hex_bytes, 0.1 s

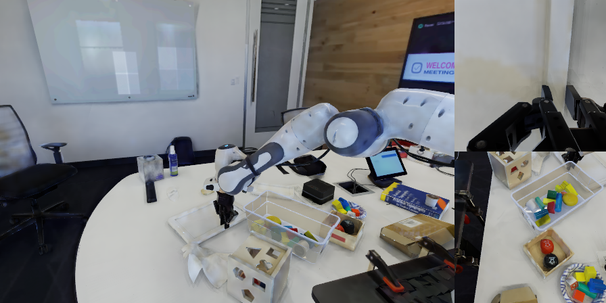R 0 637 842, 0 100 0, 64 0 -77, 23. Camera 662, 1 35 94, 100 -1 0

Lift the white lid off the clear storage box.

800800800800800800FFF
